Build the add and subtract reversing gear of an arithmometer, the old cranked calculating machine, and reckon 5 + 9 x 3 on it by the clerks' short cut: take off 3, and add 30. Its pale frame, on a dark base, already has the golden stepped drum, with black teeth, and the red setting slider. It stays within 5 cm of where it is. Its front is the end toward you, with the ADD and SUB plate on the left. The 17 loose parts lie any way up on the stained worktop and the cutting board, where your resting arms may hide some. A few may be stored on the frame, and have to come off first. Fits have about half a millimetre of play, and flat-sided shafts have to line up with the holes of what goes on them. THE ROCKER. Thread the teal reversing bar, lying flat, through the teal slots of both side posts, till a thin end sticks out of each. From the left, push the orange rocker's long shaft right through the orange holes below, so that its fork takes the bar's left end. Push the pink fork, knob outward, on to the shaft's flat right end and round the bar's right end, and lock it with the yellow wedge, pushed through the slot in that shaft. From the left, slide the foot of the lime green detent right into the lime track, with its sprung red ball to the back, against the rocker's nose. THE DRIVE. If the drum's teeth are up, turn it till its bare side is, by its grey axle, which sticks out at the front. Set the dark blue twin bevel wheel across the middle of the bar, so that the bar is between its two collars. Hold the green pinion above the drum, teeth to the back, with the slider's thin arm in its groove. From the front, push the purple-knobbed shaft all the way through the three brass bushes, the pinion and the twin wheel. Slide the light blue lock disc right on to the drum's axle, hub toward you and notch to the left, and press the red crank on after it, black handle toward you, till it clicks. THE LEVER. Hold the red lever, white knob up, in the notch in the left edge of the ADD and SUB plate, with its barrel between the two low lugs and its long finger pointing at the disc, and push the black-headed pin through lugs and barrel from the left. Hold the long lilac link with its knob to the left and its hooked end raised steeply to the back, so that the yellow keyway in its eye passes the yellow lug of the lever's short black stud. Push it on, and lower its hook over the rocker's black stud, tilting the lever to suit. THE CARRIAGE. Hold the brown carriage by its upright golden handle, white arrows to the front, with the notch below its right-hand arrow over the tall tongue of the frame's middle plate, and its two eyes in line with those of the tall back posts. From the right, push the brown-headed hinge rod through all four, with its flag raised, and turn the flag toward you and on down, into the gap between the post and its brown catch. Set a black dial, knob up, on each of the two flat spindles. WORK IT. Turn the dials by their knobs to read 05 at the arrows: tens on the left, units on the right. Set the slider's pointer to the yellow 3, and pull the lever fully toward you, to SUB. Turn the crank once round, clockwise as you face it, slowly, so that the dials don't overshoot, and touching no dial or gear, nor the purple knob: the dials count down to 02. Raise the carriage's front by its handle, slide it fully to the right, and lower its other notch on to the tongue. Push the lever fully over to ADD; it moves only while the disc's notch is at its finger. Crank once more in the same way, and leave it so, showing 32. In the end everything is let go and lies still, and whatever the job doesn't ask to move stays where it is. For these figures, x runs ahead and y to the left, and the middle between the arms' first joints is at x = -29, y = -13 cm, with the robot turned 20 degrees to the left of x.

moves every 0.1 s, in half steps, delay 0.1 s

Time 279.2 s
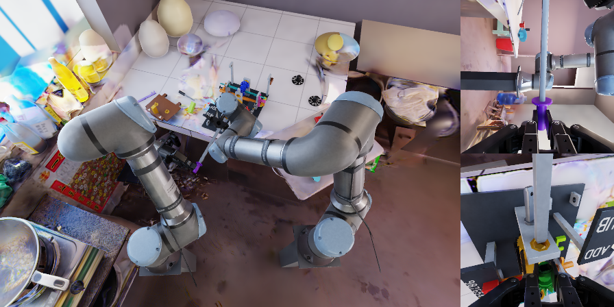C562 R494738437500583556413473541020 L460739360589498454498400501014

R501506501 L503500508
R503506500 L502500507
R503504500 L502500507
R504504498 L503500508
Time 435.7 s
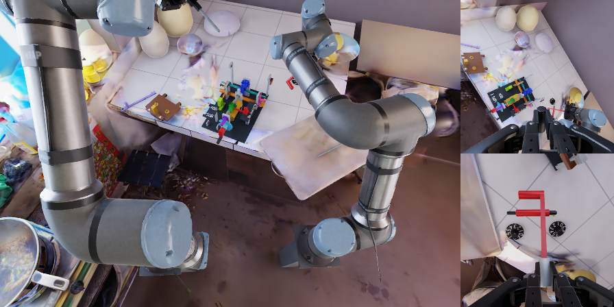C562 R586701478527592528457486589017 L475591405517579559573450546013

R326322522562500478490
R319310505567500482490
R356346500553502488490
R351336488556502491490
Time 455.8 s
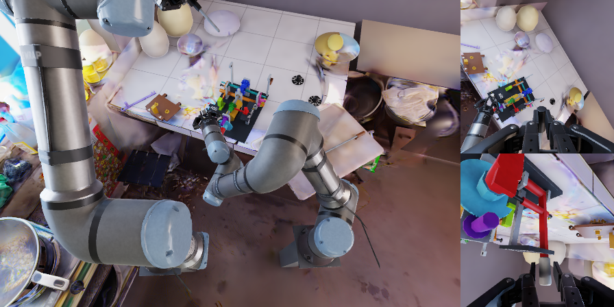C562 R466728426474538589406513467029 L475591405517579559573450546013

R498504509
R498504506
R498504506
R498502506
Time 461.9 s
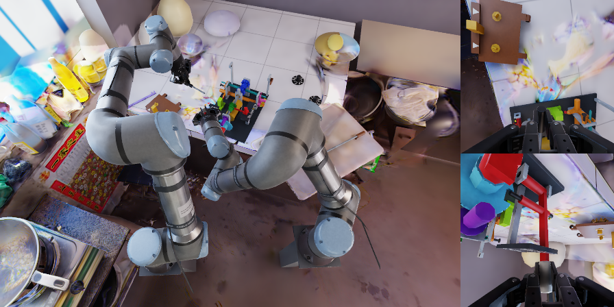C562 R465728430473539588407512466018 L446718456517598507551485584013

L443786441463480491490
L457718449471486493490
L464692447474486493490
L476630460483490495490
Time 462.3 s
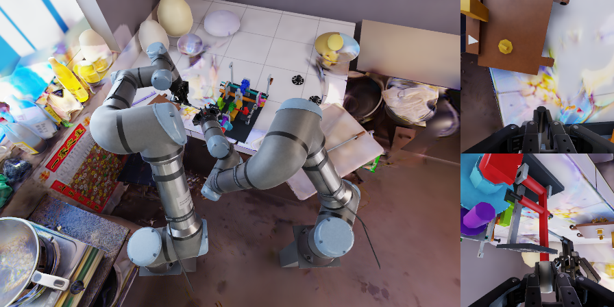C562 R465728430473539588407512466018 L440748451521598495545495589013

L486582474490494496490
L492546485494496498490
L497524492
L498514496
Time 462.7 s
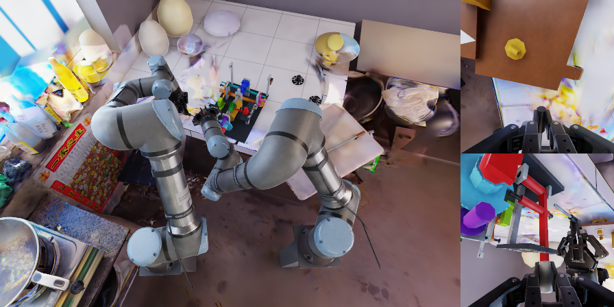C562 R465728430473539588407512466018 L438760447522597490542499591013

L500508497
L500504497
L500502500
hold
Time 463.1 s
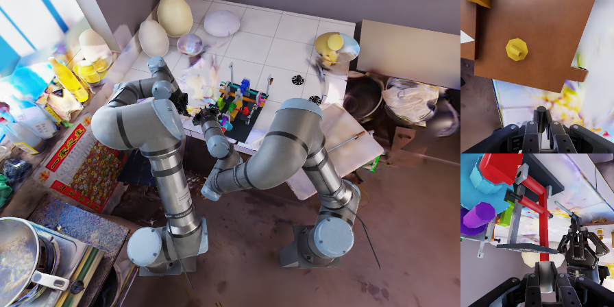C562 R465728430473539588407512466018 L438761447523597490542500591013

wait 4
L508498497
L514498494
L518498492
L522496490
L522496490
L522496490
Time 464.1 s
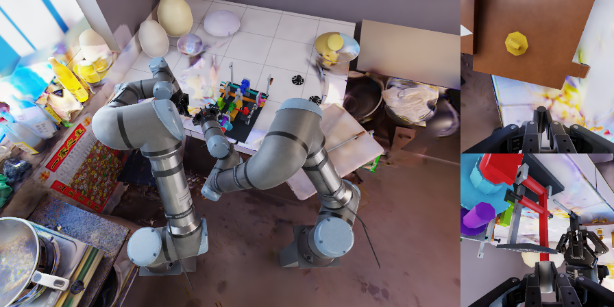C562 R465728430473539588407512466018 L439762446523597489542500591013

L518496492
L518496492
L516496491
L514496494
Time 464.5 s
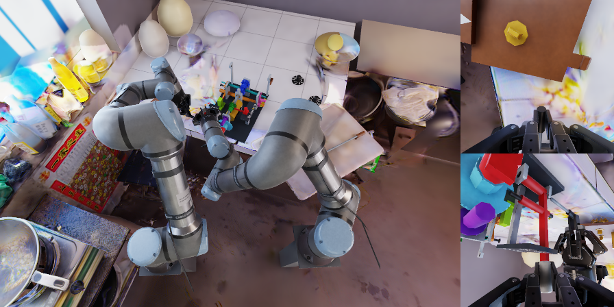C562 R465728430473539588407512466018 L441761445523597489542500591013

L512498492
L514498494
L511498494
L511498494
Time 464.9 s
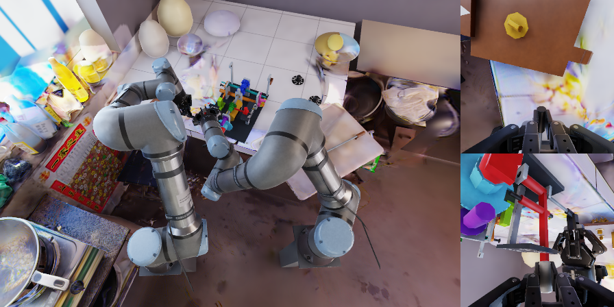C562 R465728430473539588407512466018 L443761444523597489542500591013

L511498494
L510498495
L510498495
L510498495
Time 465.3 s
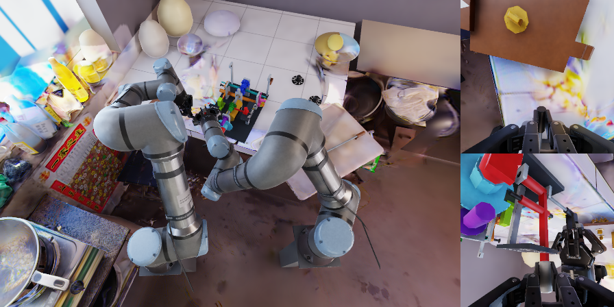C562 R465728430473539588407512466018 L444761444523597489542500591013

L510498495
L510498495
L510498495
L510498495
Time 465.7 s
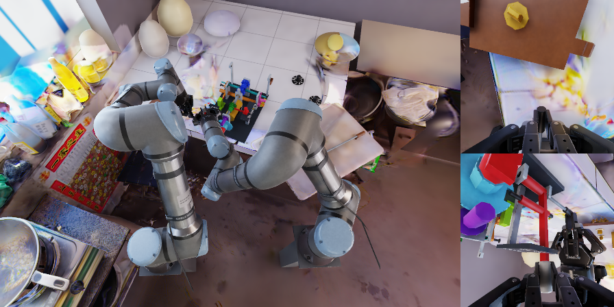C562 R465728430473539588407512466018 L445761443523597490542500591013

L510498495
L512498495
L510498495
L510498495
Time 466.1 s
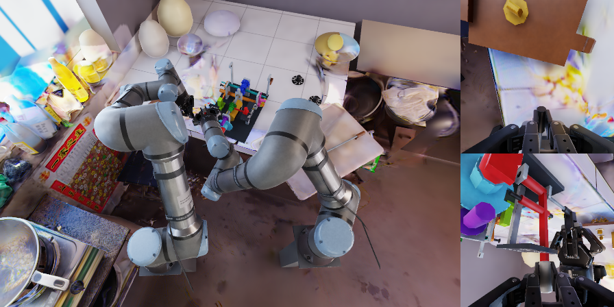C562 R465728430473539588407512466018 L446761443523597490542500591013

L510498495
L510498495
L510498495
L510498495
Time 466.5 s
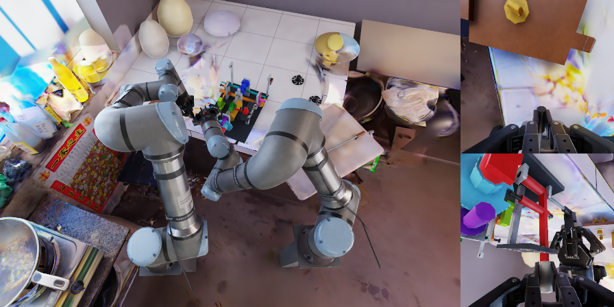C562 R465728430473539588407512466018 L446761443523597490542500591013

L510498495
L510498495
L510498495
L510500495
L508500497
L508500497
L508500497
L508500497
L508500497
L508500497
R500500500500500500514 L508500497
R500500500500500500509 L508500497
R500500500500500500509 L508500497
R500500500500500500509 L508500497
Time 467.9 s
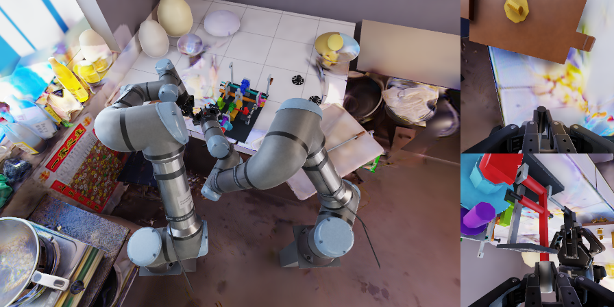C562 R465728430473539588407512466018 L446761443522597490542500591013

R500500500500500500508 L508500497
hold
hold
hold
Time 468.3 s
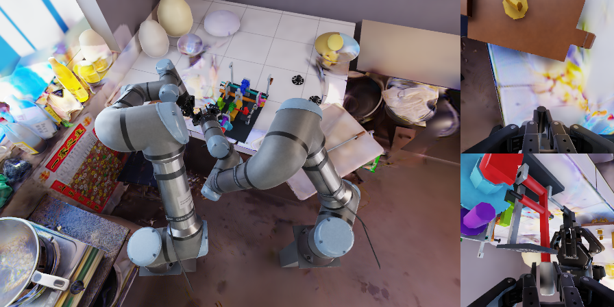C562 R465728430473540588407512466027 L447761442523597490542500591013

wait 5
R504496490
R506490478
R509486468
R511484464
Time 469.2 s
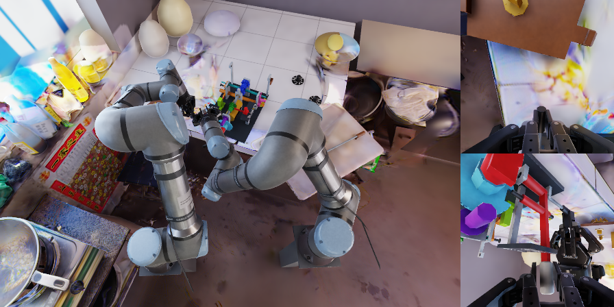C562 R465728429473539588407512466027 L447761442523597490542500591013

R510482461
R512482460
R512482460
R513482461
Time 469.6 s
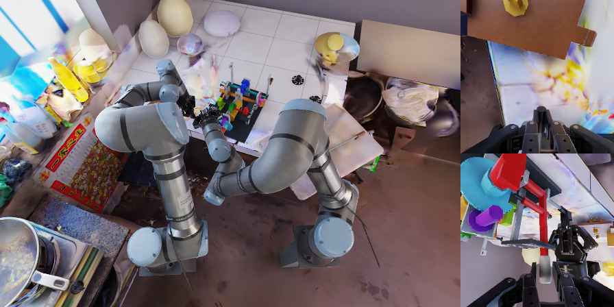C562 R466726425473539588407512466027 L447761442523597490542500591013

R509486468
R507490480 L504498498
R503494487 L508498497
R502498494 L514500494
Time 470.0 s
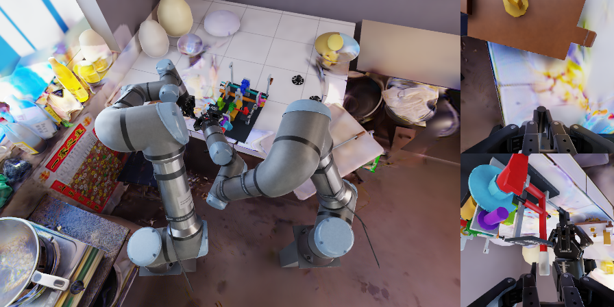C562 R467724421473539588407512466027 L447761442523597490542500591013

R501498496 L521500492
L519500490
L522500490
L523502489
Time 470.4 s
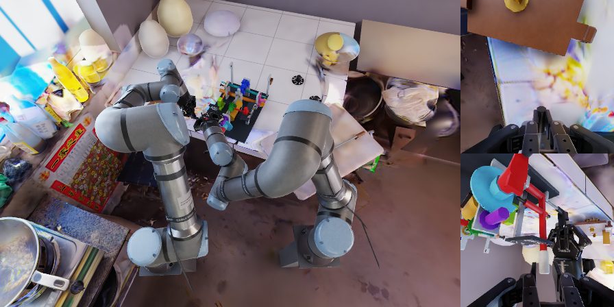C562 R468724420473539588407512466027 L448761442523597490542500591013

L523502489
L523502489
L522502490
L521502489
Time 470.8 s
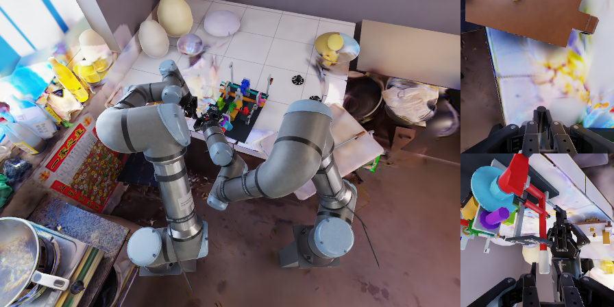C562 R468724420473539588407512466027 L450761441523597490542500591013

L519502490
L519502490
L518500492
L515500492
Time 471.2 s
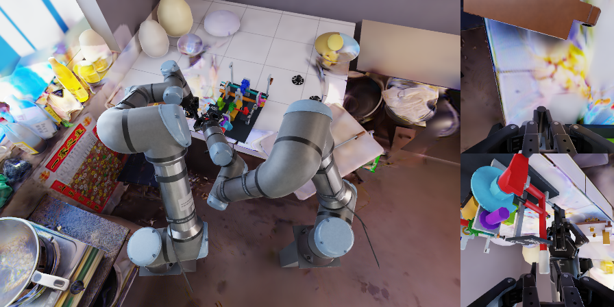C562 R468724420473539588407512466027 L452761440523597490542500591013

L514500494
L514500494
L512502495
L512502495
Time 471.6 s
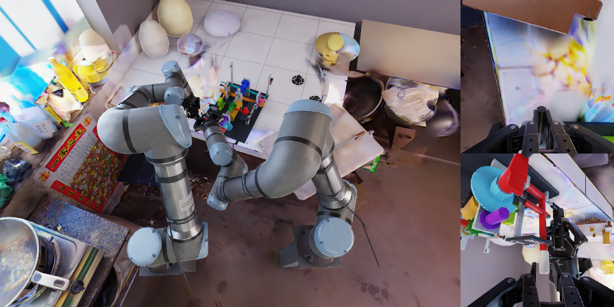C562 R468724420473539588407512466027 L453761439523597490542500591013

L512502495
L514502494
L514502494
L515502492
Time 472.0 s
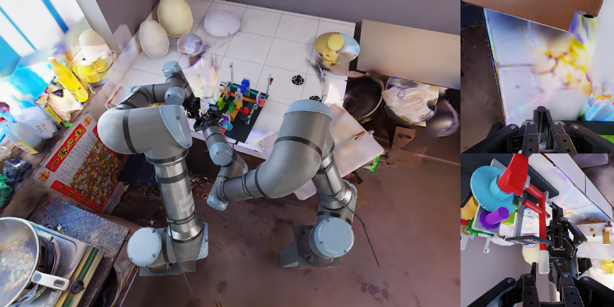C562 R468724420473539588407512466027 L454761439523597490542500591013

L514500494
L514500494
L514500494
L511500494
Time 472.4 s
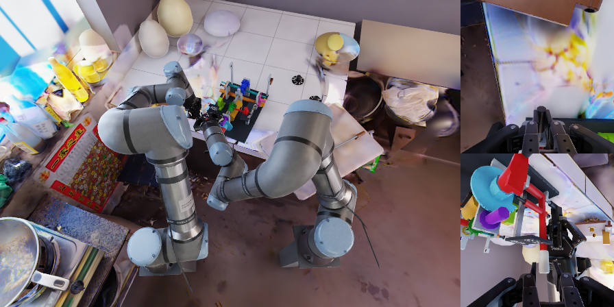C562 R468724420473539588407512466027 L455761438523597490542500591013

L510500495
L507500495
L505502497
L505502497
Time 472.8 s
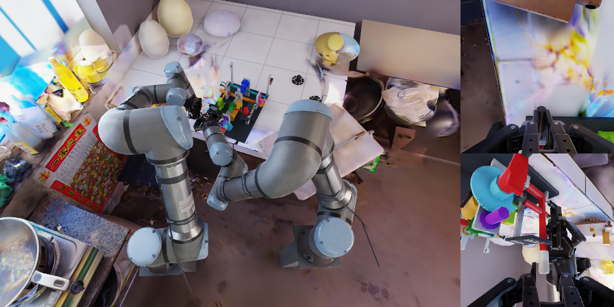C562 R468724420473539588407512466027 L456761438523597490542500591013

L504502498
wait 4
L501500499
L504500498500500497490
L505500497
L508500497
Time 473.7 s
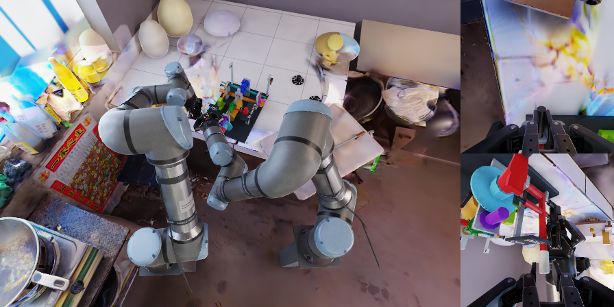C562 R468724420473539588407512466027 L457761438523597490542500591013

L507500495
L507498495
L505498497
L505498497
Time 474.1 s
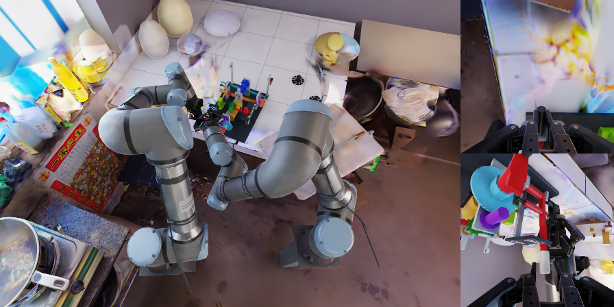C562 R468724420473539588407512466027 L458761437524596490542499591013

L504498498
L505498497
L504500498
L505500497
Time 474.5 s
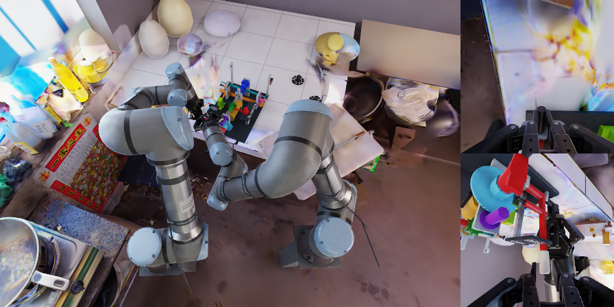C562 R468724420473539588407512466027 L459761437524596490542499591013

L505500497
L505500497
L505498497
L504498498
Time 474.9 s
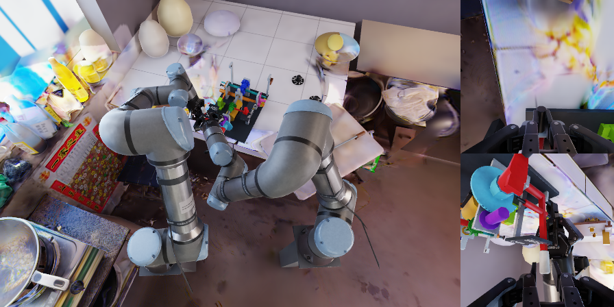C562 R468724420473539588407512466027 L460761436524596490542499591013

L505498497
L505500497
L505500497
L505500497
L505500497
L505500497
L505500497
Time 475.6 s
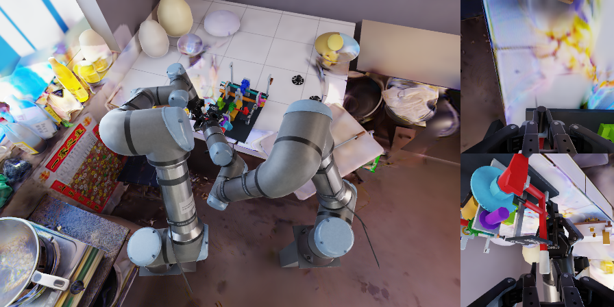C562 R468724420473539588407512466027 L460761436524597490542499591013

L505500497
L505500497
L505500497
L505500497
L505500497
L505500497
L505500497
L505500497
L505500497
L505500497
L503500500
L500500500
L500500500500500500514
L500500500500500500508
L500500500500500500509
L500500500500500500508
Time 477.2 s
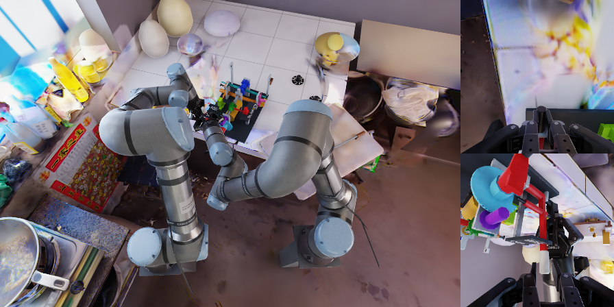C562 R468724420473539588407512466027 L460761436524597490542499591017

hold
L496500502
L496498502
hold
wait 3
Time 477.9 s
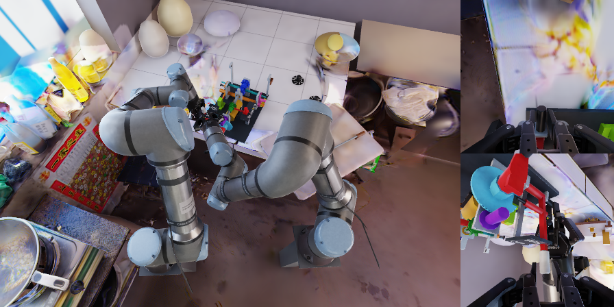C562 R468724420473539588407512466027 L460761436524597490541499591021

L499488501
L496476502
L493466502
L492460503
L490458505
L486458506499496501500
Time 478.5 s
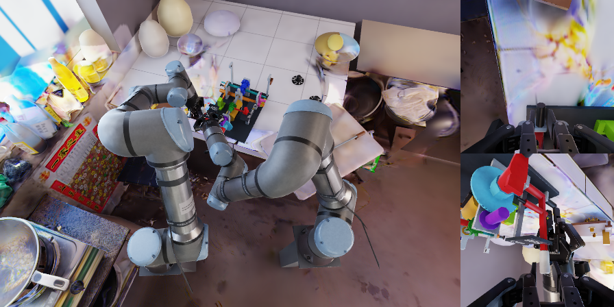C562 R468724420473539588407512466027 L459757437524597490542499591021

L482458505499490501500
L478460507499484501500
L478462507499482501500
L472470507499474504500
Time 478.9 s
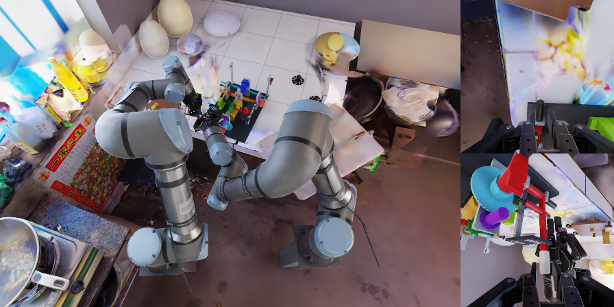C562 R468724420473539588407512466027 L457752437523597491539500592021

L466476508499466504500
L466484508498464506500
L462488509498458506500
L461492508498454506500
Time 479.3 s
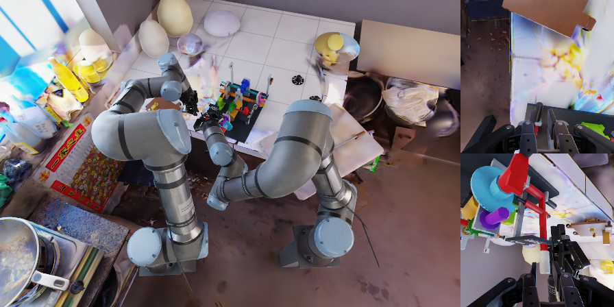C562 R468724420473539588407512466027 L453749439523597493527501596021

L464492508498458506500
L462492507498456506500
L461492508498454506500
L465494506498458506500
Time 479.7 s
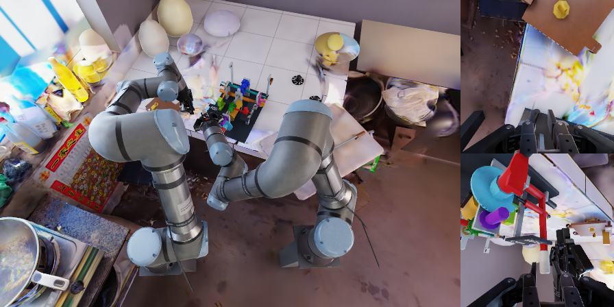C562 R468724420473539588407512466027 L448747440521598496509502600021

L462492507498456506500
L461492508498454506500
L464494508496458504500
L461492508496456504500
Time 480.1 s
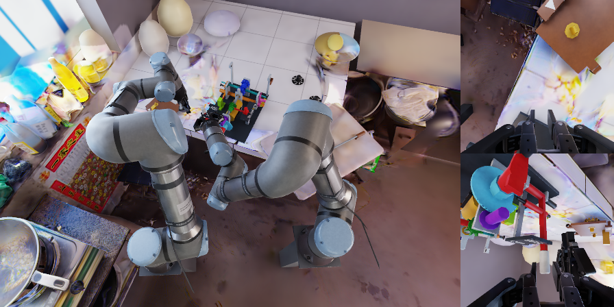C562 R468724420473539588407512466027 L444746441519598499490503600021

L461492508496454504500
L464492508498458506500
L462492509498456506500
L459490510498454506500
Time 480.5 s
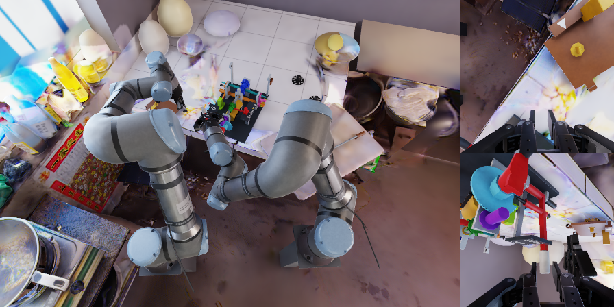C562 R468724420473539588407512466027 L439745442517598501472504596021

L464492508498458506500
L461492508498456506500
L462492509498456506500
L462492509498458506500
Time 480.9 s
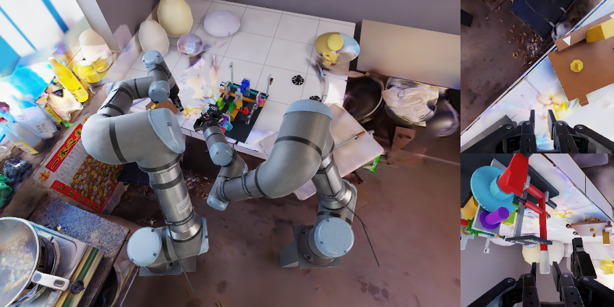C562 R468724420473539588407512466027 L434744443515599502455504589021

L465492509498460506500
L465492509498462506500
L468492509499464504500
L471492509499466504500
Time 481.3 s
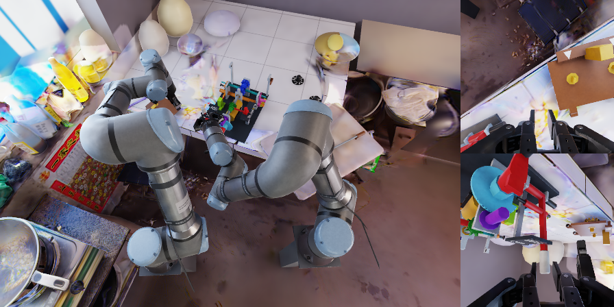C562 R468724420473539588407512466027 L430743444512599504441504580021

L472494507499468504500
L476494506499472504500
L478494507499474504500
L479496506500476503500
